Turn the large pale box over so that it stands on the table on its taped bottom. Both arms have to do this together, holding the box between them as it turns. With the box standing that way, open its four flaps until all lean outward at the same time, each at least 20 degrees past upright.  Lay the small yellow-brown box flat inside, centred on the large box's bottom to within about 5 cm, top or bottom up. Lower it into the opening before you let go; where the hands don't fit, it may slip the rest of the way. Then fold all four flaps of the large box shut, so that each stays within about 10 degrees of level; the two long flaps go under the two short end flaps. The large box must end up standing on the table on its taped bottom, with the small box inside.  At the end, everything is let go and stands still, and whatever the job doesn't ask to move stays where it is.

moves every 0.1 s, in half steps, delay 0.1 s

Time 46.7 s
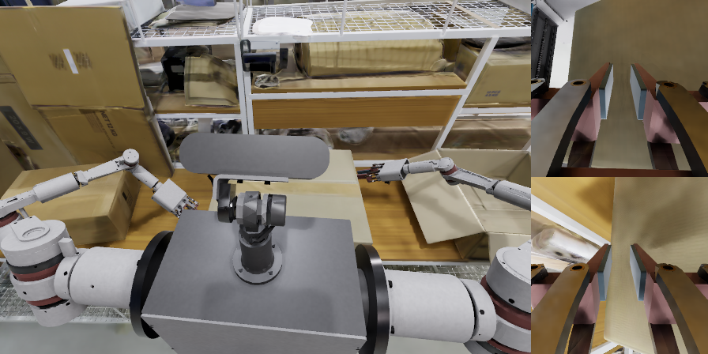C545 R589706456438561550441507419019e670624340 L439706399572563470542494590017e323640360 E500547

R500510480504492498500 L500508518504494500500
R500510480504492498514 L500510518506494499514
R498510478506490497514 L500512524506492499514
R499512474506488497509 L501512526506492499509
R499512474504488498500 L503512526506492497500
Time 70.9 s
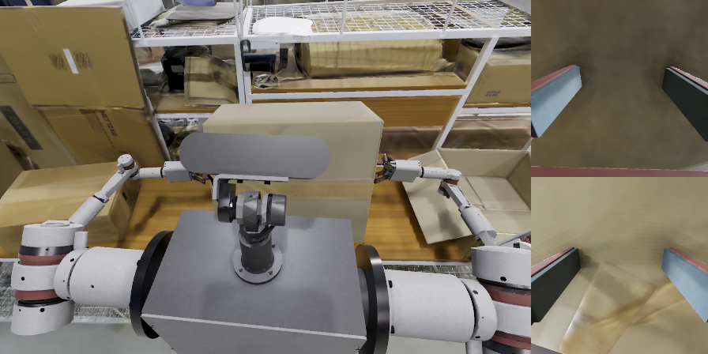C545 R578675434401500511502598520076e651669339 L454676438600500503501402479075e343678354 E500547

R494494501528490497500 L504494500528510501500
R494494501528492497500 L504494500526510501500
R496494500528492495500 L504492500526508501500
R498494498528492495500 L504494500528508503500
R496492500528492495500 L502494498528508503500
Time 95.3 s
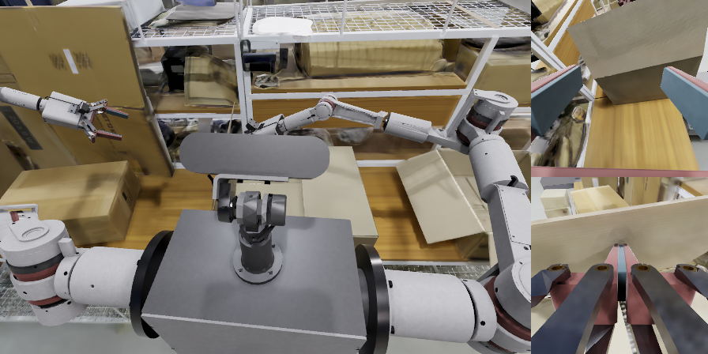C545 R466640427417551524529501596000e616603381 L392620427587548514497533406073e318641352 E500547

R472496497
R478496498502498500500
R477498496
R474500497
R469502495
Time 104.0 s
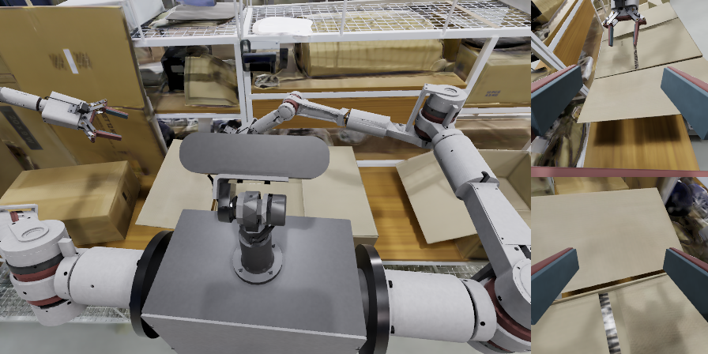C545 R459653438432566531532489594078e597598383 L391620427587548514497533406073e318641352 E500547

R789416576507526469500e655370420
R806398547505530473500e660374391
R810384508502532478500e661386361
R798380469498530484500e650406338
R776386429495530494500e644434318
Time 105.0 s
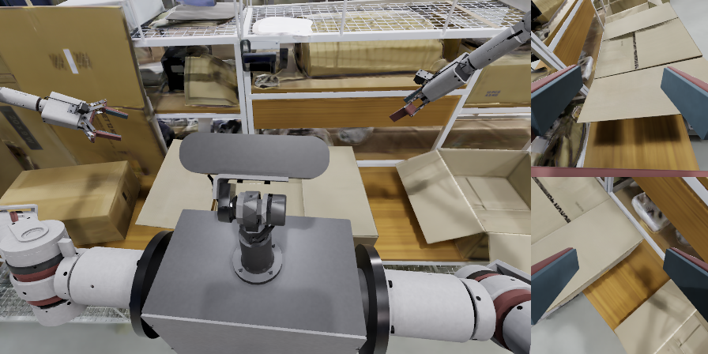C545 R591609417465581546566487574078e667563311 L391620426587548514497533406073e318641352 E500547

R561482389496502521500e549568386
R539490408498500518500e535564414
R521494433499496514500e524550439
R510498463499498508500e513530468
R505498487e505512489
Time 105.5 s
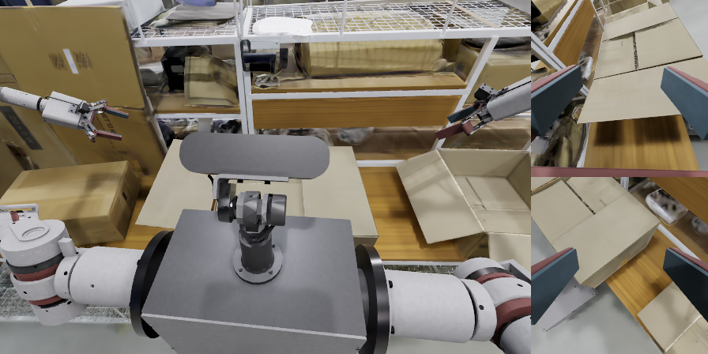C545 R604605392452577543567500574078e678577286 L392620427587548514497533406073e318641352 E500547

hold
hold
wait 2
L504502504498500500500e502500504
L518508516494496501500e505500512
L538518532490492503500e512498521
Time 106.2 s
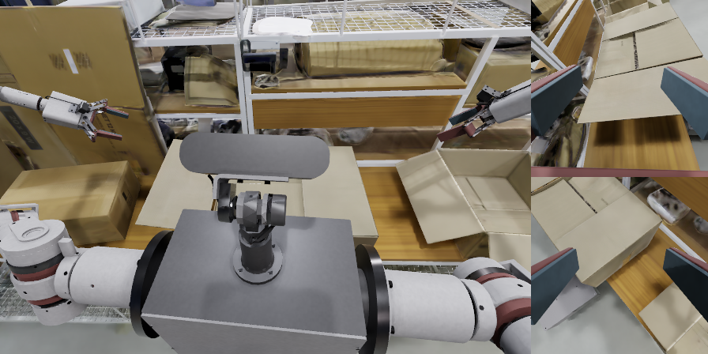C545 R604606391452577543567500575078e678578285 L392620428587548514498532405073e319641353 E500547

L557528546486488505500e517496530
L577534558485484506500e522494538
L593540565483482508500e529492545
L605546563483482508500e534490553
L617548564485482508500e540488556
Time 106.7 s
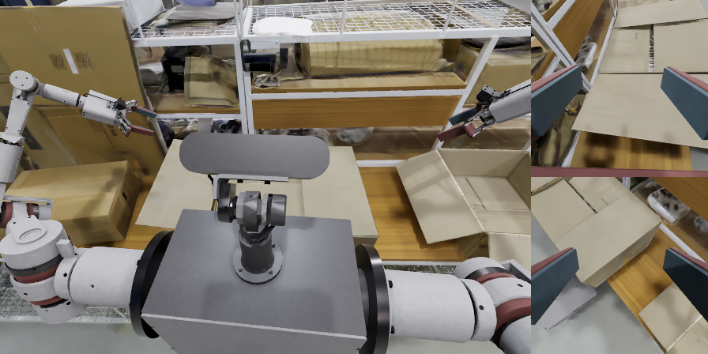C545 R604606391452577543566500575078e678578285 L411629443582554520511518402073e324639362 E500547

L633552560485480510500e545484562
L646550553489480507500e551480563
L651546539492484505500e552478559
L655546524494488505500e557474560
L664544509498490502500e561470560
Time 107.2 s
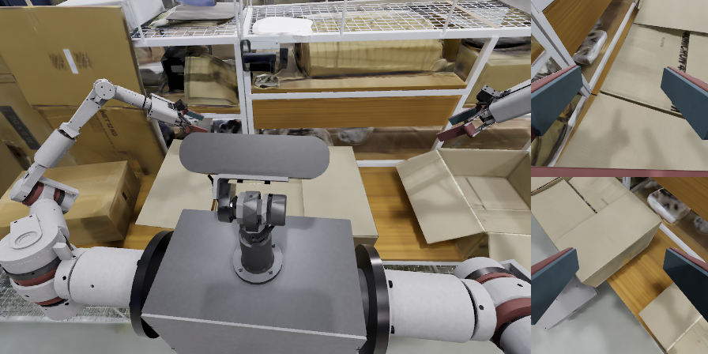C545 R604606391452577543566500575078e678578285 L448642458574561528530508405073e337635378 E500547

L664540493500494500500e562470556
L662540473500498498500e564468552
L656540456500502496500e563466548
L641538443500504496500e560468540
L630538432498508496500e560468536
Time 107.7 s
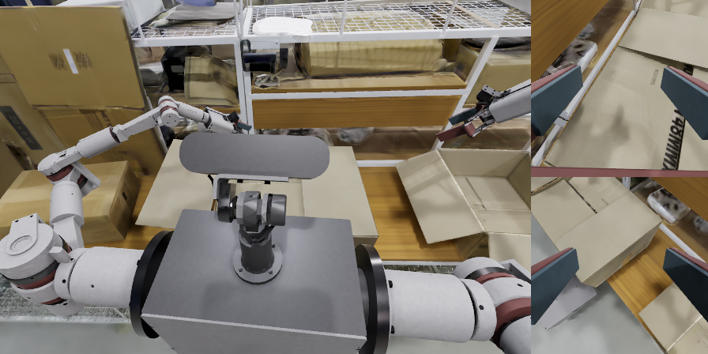C545 R604606391452577543566500575078e678578285 L490652453574559531535506406073e353627392 E500547

L615538424497510494500e553470531
L595538424498510496500e547472523
L575536428496512498500e542476520
L558530438496510496500e534480515
L541522453496506498500e525486509
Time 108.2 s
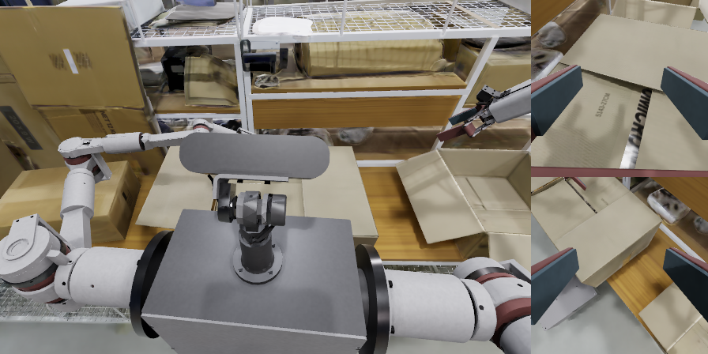C545 R604606391452577543566500575078e678578285 L517661435580556523527501404073e366620399 E500547

L521514472e515492507
L509504489e504496502
hold
hold
hold
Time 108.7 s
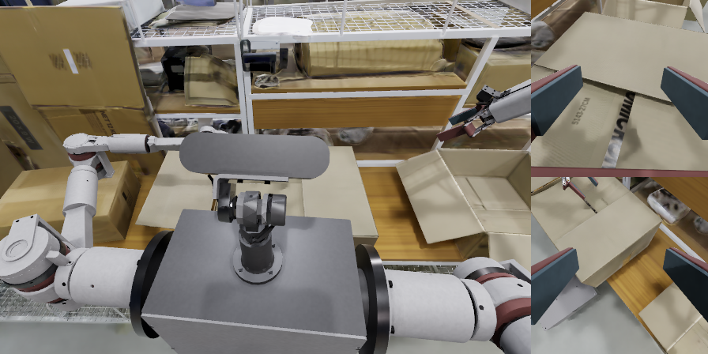C545 R604606391452577543566500575078e678578285 L521663429580556520525500403073e369618400 E500547

hold
L500512500500500500490
L500524500
L502528500500500500473
L502530500500500500479
L500518500500500500487
L500518500498500500485
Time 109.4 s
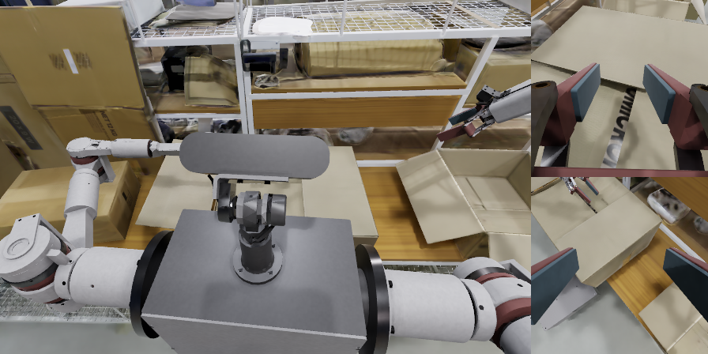C545 R604606391452577543566500575078e678578285 L521668429580556521524501403042e369622400 E500547

L502524500500500498486
L502530500500500500477e500532496
L500532500498500500485
L502516500500500500491
L500518500500500500485
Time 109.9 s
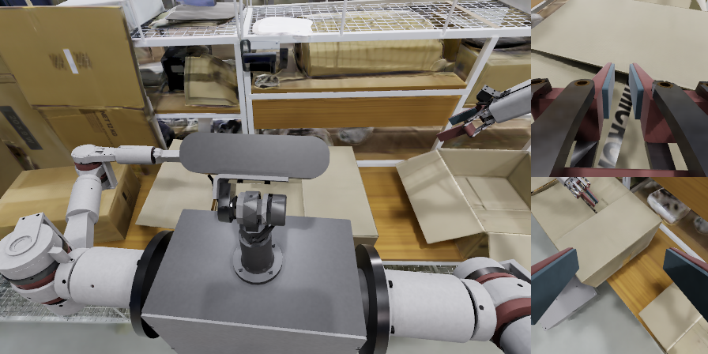C545 R604606391452577543566500575078e678578285 L521675429580556520525500403014e370627399 E500547

L502524500500500500486
L502524500500500500495
L502522498
L502520500
L504520500
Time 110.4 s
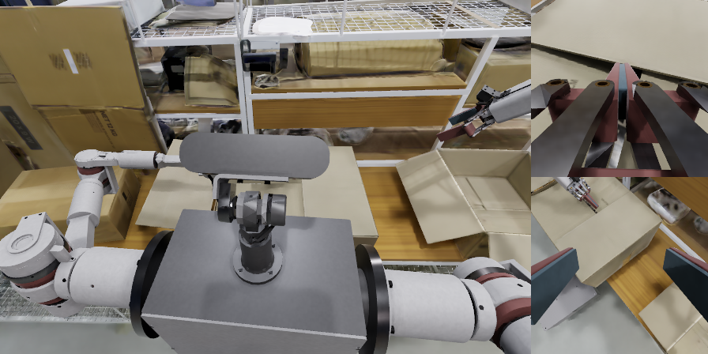C545 R604606391452577543566500575078e678578285 L522679430580556521524501403000e370631399 E500547

L504518500
L504520498
L504520500
L504518500
L508510499
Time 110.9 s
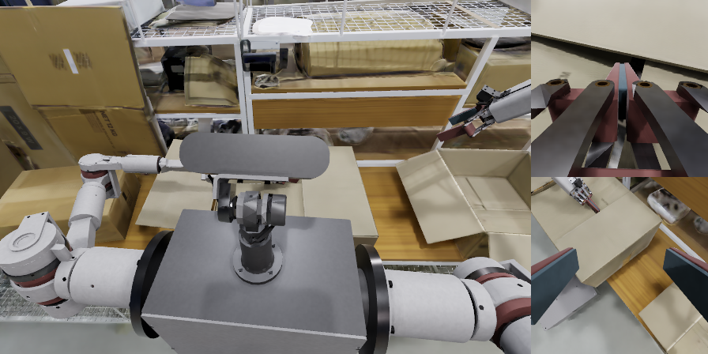C545 R604606391452577543566500575078e678578285 L523684430580556521524501403000e371634399 E500547

L514504499
L518500500
L520500498
L518500498
L518500498
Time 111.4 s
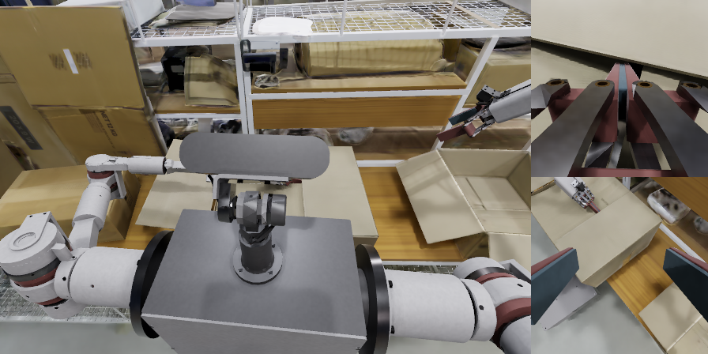C545 R604606391452577543566500575078e678578285 L527686429580556520524501403000e375636399 E500547

L518500498
L518500498
L518500498
L518500500
L510488499
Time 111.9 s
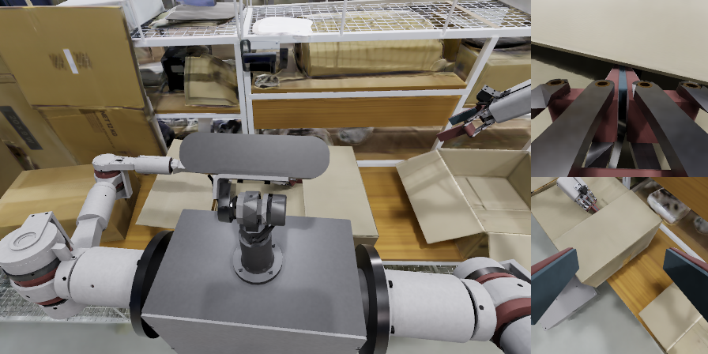C545 R604606391452577543566500575078e678578285 L531686429580556520524501403000e379636401 E500547

L504476500
L502472500
L502470500
L502470500
L502470500
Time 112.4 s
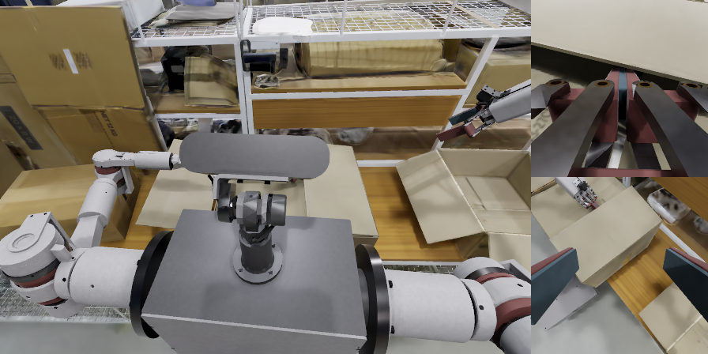C545 R604606391452577543566500575078e678578285 L532681430580556520525500403000e380633402 E500547

L502470500
L502470500
L504472500
L508474501
L510472501
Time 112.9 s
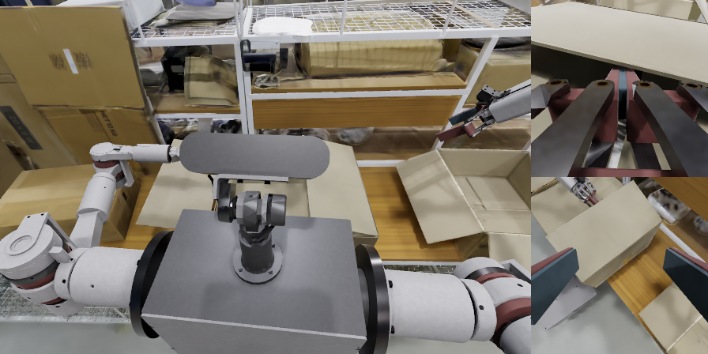C545 R604606391452577543566500575078e678578285 L533673429580556520525500403000e381627403 E500547

L508472499
L508472499
L508472501
L510470501
L510470499
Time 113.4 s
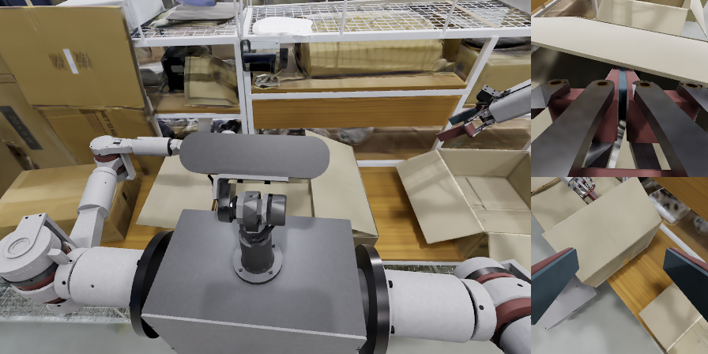C545 R604606391452577543566500575078e678578285 L536666429580556520524500403000e383622404 E500547

L512474497
L516478496
L518476496500502498500
L518476496
L516478496
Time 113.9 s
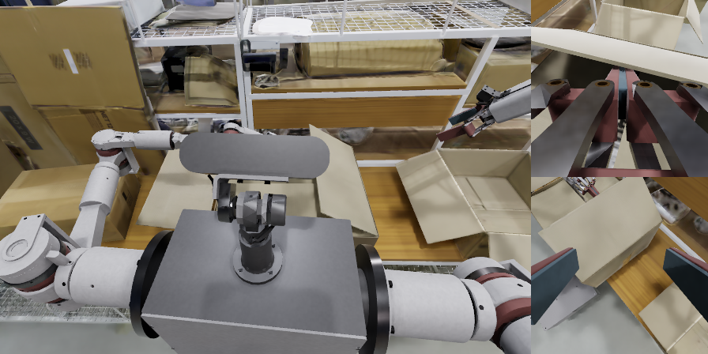C545 R604606391452577543566500575078e678578285 L539659428581556520524499403000e386618404 E500547

L516476496502502498500
L518476496
L516478496
L519478494500502498500
L521480494
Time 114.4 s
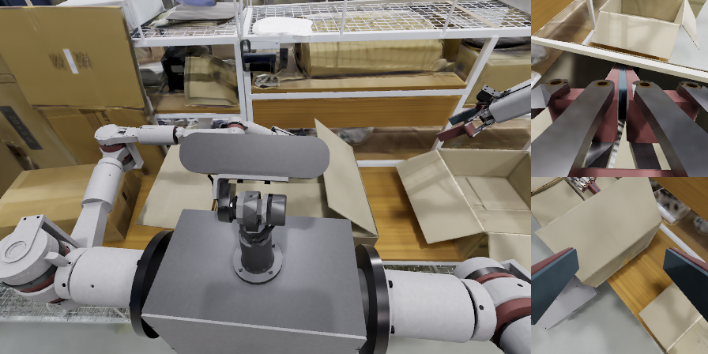C545 R604606391452577543566500575078e678578285 L543654427581555519523500403000e390614405 E500547

L523482494502502498500
L523482494
L521484494500502498500
L521482494
L522482496500502498500
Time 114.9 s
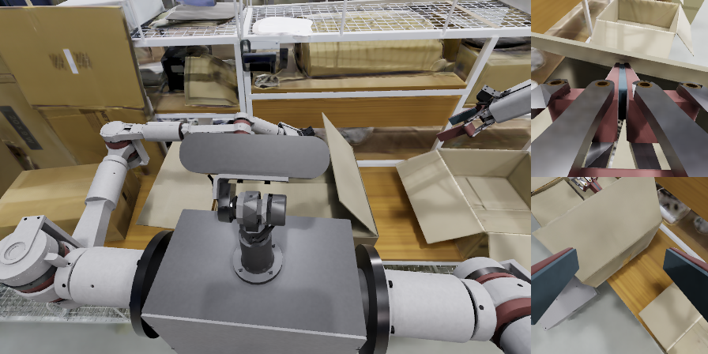C545 R604606391452577543566500575078e678578285 L549649426583553518522500402000e395612406 E500547

L524482496
L523486494502502498500
L525488491e520504500
L525490493500502498500
L527488493500504496500
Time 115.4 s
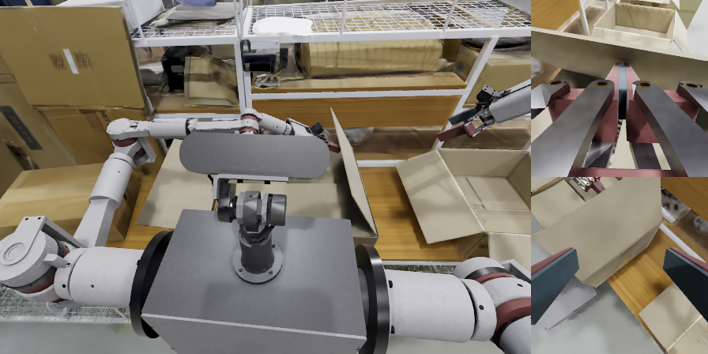C545 R604606391452577543566500575078e678578285 L555644425584552517520500402000e400611406 E500547

L526490495
L525490493
L527490493500502498500
L526490495
L523494494502502498500
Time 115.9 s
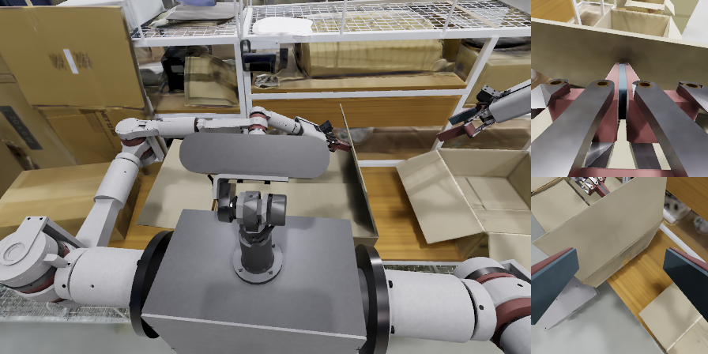C545 R604606391452577543566500575078e678578285 L562642423585550515518499402000e406610406 E500547

L525494493
L529496493500502498500
L529498493
L527498493500502498500
L527496493
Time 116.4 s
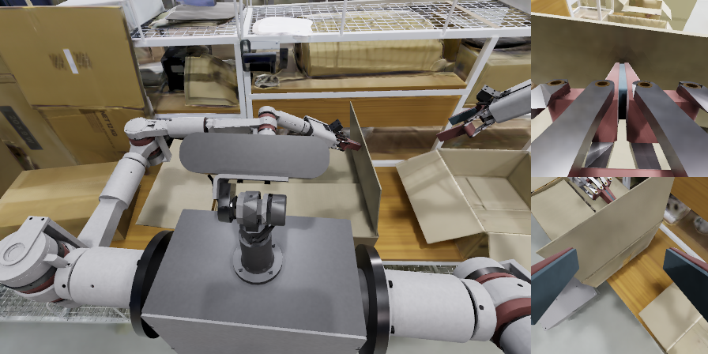C545 R604606391452577543566500575078e678578285 L570641422587548514516500401000e412610405 E500547

L527496493500502498500
L525498493
L525502493502502498500
L525506491
L525508491500502498500
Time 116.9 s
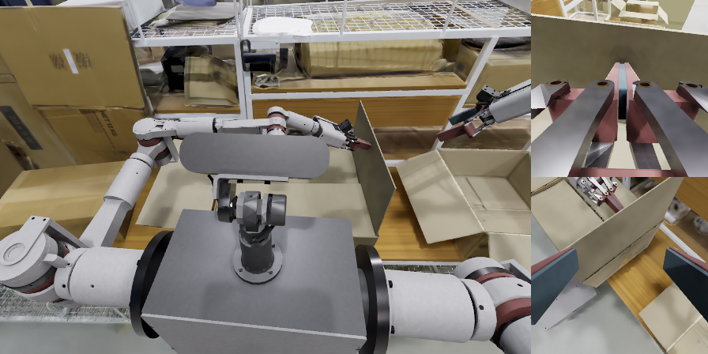C545 R604606391452577543566500575078e678578285 L577639420588546513515500401000e418610404 E500547

L527508491500504496500
L527508491
L527508491
L527506489500502498500
L523506492
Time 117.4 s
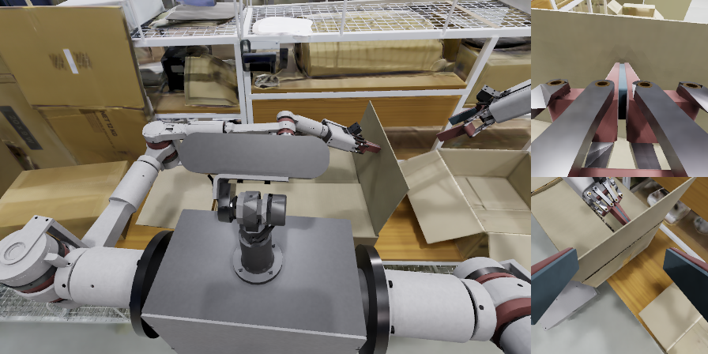C545 R604606391452577543566500575078e678578285 L584641418589544511513500401000e424612403 E500547

L521512492500502498500
L523514490502502496500
L523516490
L523516490500504498500e519502494
L523516490e519500494
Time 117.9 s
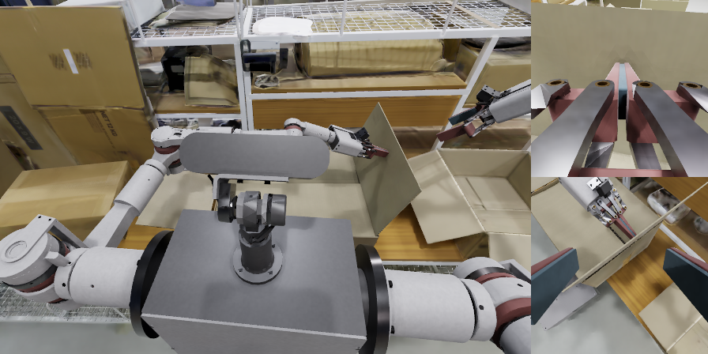C545 R604606391452577543566500575078e678578285 L590644416590541510511500401000e429615402 E500547

L521516492500502498500
L523514490
L517512494500502498500
L517514492
L517518490500502496500
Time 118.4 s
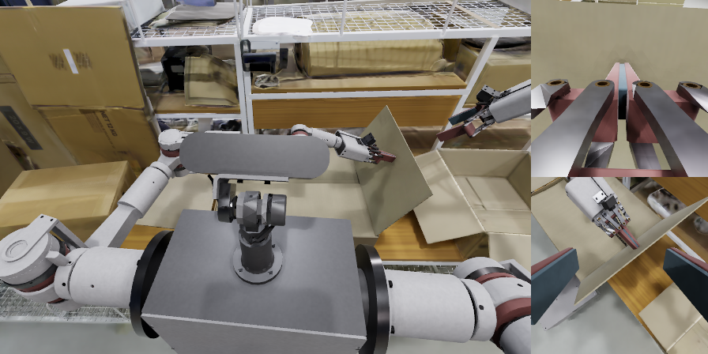C545 R604606391452577543566500575078e678578285 L595647414591540508509500400000e433617401 E500547

L517522488
L515520490500502498500e512506495
L499500494500502498539e498490502
L486484499500500500539
L482478504500500500531
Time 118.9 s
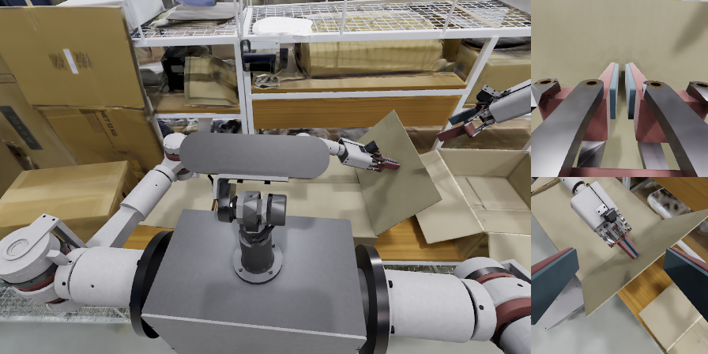C545 R604606391452577543566500575078e678578285 L598651412592538506507500400017e435619400 E500547

L482478502500500500512
L480478502
L482478502
L482478502
L484482502
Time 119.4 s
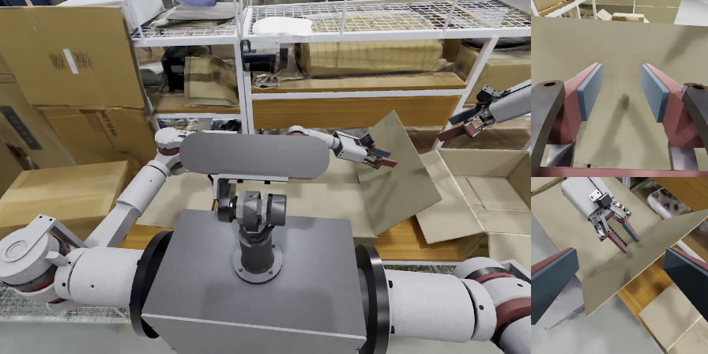C545 R604606391452577543566500575078e678578285 L593645412592538506507500400038e430616402 E500547

L482480502500500500540
L482478502500500500540
L482478502500500500528
L482478502500500500509
L482478502
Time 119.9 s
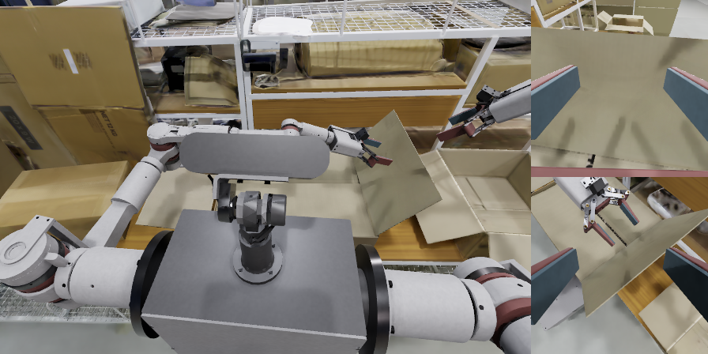C545 R604606391452577543566500575078e678578285 L588640412592538506507499400077e426613403 E500547

L480476500
L480478500
L484480502
L492490501e490484501
Le496488500
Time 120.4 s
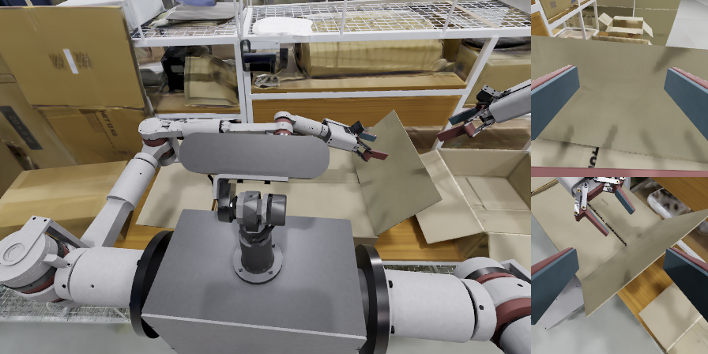C545 R604606391452577543566500575078e678578285 L584634412592538506507499400077e422609404 E500547

hold
hold
hold
L497504508e500500500
L491514525501496506500e500502500
L481528550499490512500e500502500
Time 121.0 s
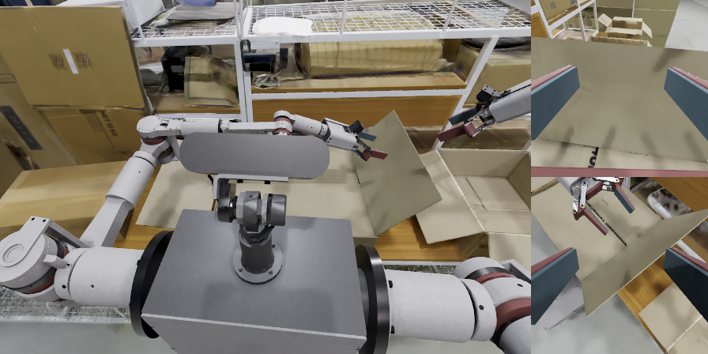C545 R604606391452577543566500575078e678578285 L583635413592539507507499400077e421608404 E500547

L471540569498486518500e500502500
L458552581497484524500e502504500
L446558582493486527500e500504500
L430568582489486531500e500506500
L417572571485488534500e500506500
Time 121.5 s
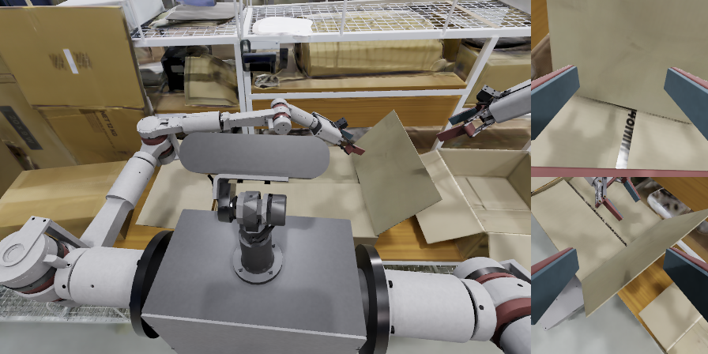C545 R604606391452577543566500575078e678578285 L571649434579559516521499402077e421609404 E500547

L407572554481492534500e500506500
L399566535475498535500e500506500
L397560513471502533500e502508500
L399546492469506527500e500508500
L403534474466512524500e498508500
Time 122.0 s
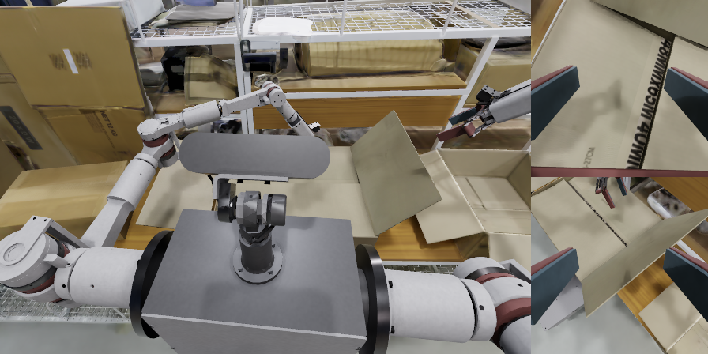C545 R604606391452577543566500575078e678578285 L544667442555583502525486404077e421610404 E500547

L408518463466516520500e500506500
L415504453465518512500e500506500
L424490450467520508500e498506500
L431480451468522503500e504506500
L443474454470520499500e502506500
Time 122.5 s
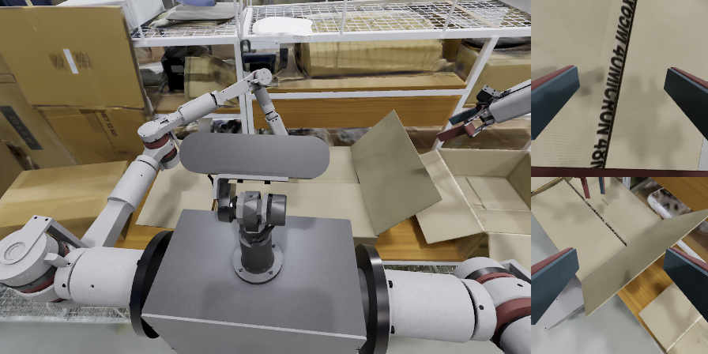C545 R604606391452577543566500575078e678578285 L520669430540585465512458410077e421612404 E500547

L452474463476516497500e502504500
L461474470479514496500e498504500
L472480479485510495500e502502500
L485488490492506497500e500502500
L494496497e502500500
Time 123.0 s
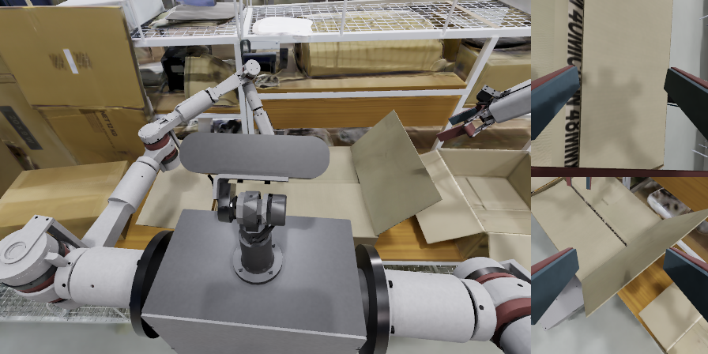C545 R604606391452577543566500575078e678578285 L509663421536575444498441419077e421613404 E500547

hold
hold
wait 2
L500512500
L500524500
L500528498
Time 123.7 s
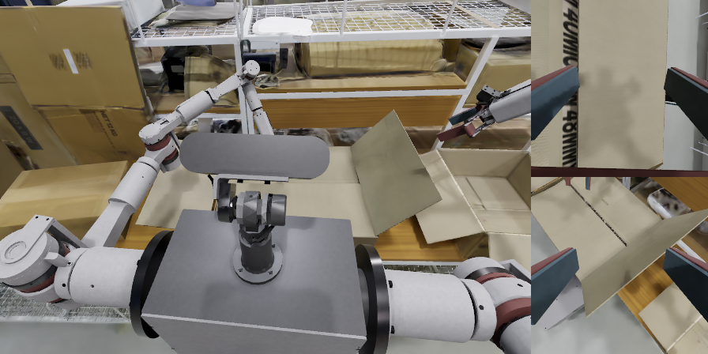C545 R604606391452577543566500575078e678578285 L509664420536574443497440420077e421614404 E500547

L500528498
L498528500
L498530500
L500520498
L500520498
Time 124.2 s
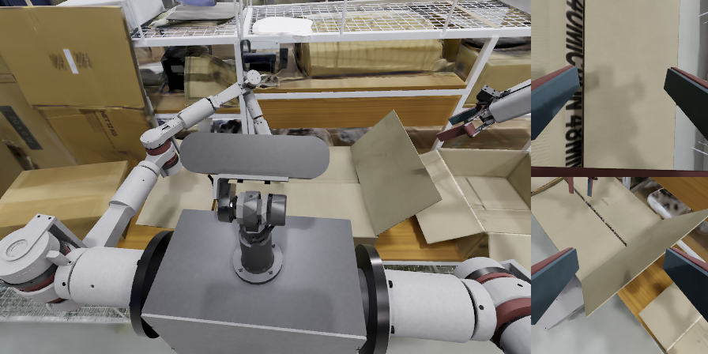C545 R604606391452577543566500575078e678578285 L509671420536574443497440420077e420618404 E500547

L500526500
L498530498
L498528498
L500528498
L500528498
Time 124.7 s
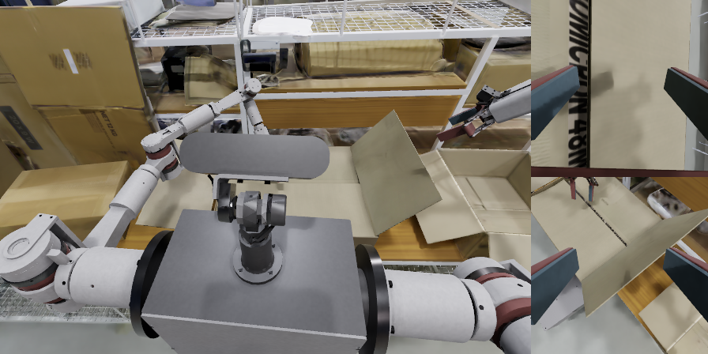C545 R604606391452577543566500575078e678578285 L509678420536574443497440420077e420622404 E500547

L500520500
L500514500
L500514498
L498516496
L500514496
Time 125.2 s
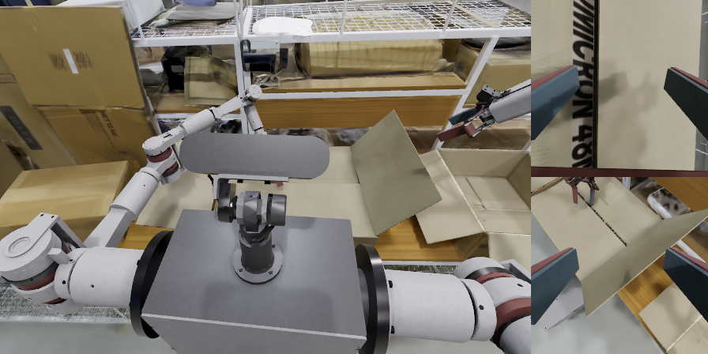C545 R604606391452577543566500575078e678578285 L509682420536574443497440420077e419625404 E500547

L500512496
L500510496
L499512492
L499514490
L499510488
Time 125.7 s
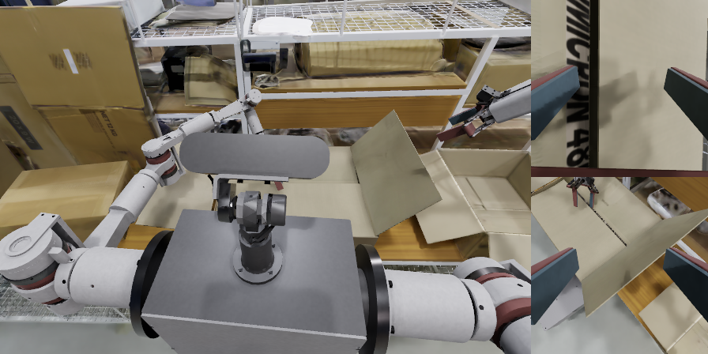C545 R604606391452577543566500575078e678578285 L509685418536574443496440420077e418626404 E500547

L499504488
L499500486
L499500486
L498500484
L498500484
